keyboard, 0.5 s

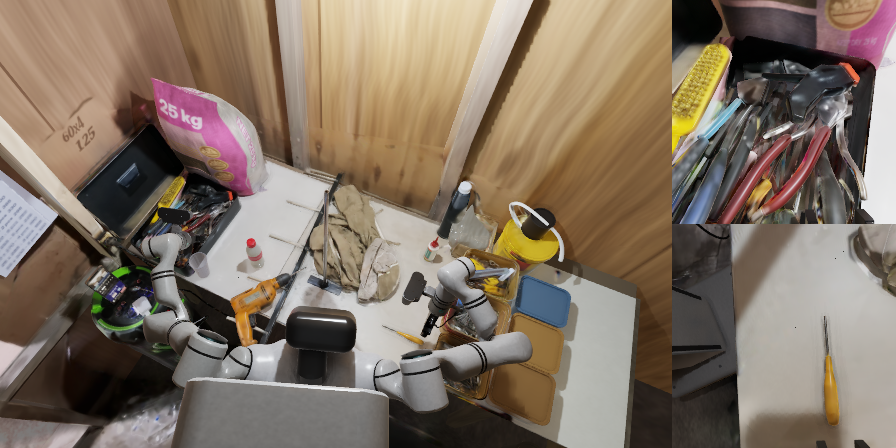R 299 1239 365, -6 99 -16, 44 17 88, 27. L -463 1260 695, 1 82 57, 99 7 -11, 37. Camera 1373, 2 86 51, 100 -2 0

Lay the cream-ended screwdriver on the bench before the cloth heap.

L> f5 w4 x1
